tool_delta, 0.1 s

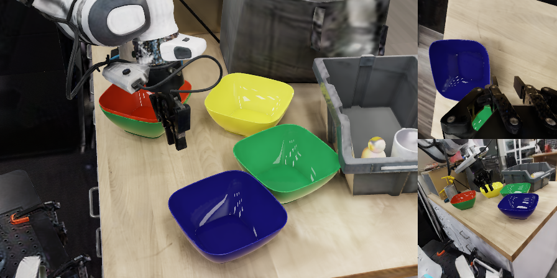R -66 694 886, 15 96 -25, -48 30 83, 34. Camera 856, 0 61 79, 100 0 0

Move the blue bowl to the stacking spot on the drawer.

R465476536508500499498
